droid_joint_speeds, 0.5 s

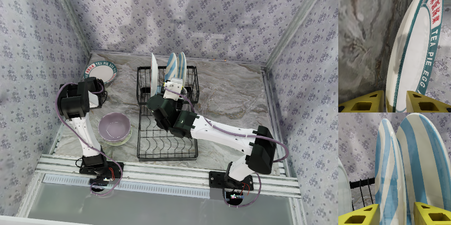R joints 70 89 74 -9 73 28, 279 -3 327, 99 -8 -11, -9 -99 -9, 28. L joints 14 117 47 41 1 -90, 476 435 24, 84 23 -49, 48 12 87, 16. Camera -195 -22 947, 49 3 -87, 9 -100 1

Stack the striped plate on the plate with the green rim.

[-0.01, 0.00, -0.01, 0.02, 0.00, -0.02, 1.00, 0.01, -0.36, -0.35, 0.08, 0.12, -0.01, 0.38]
